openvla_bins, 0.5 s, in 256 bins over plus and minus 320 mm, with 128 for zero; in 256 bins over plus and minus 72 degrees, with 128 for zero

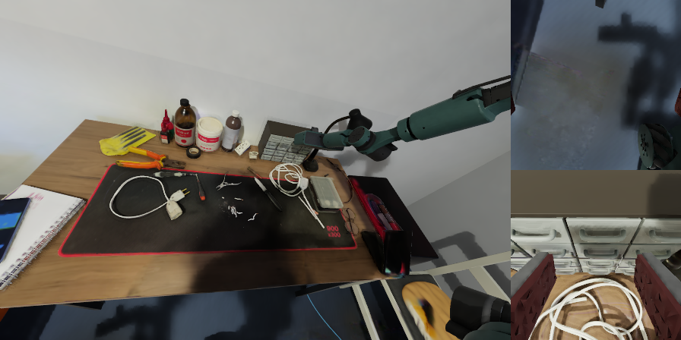R 197 -108 713, -24 -8 97, 96 12 25, 41. L -621 617 450, -37 39 84, 88 -14 45, 86. Base. Head -28 52. Camera 558, 27 -64 -72

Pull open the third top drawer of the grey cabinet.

128 129 134 128 129 128 125 128 128 128 128 128 128 255 128 128 128 128 128
